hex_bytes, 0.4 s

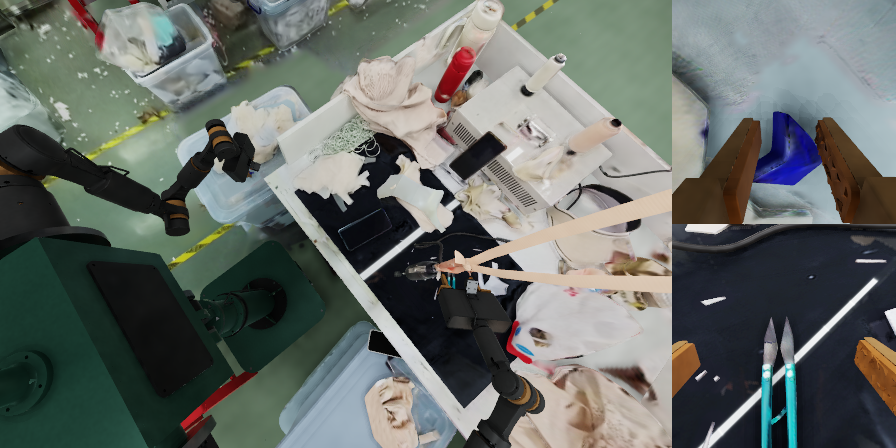R 351 734 -1, 7 71 70, 100 0 -10, 72. L -329 882 406, 0 100 0, -22 0 -98, 24. Camera 1228, 0 98 22, 100 0 0

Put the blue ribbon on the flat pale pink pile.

8008008008008008000148077FD7B2800800800B2A
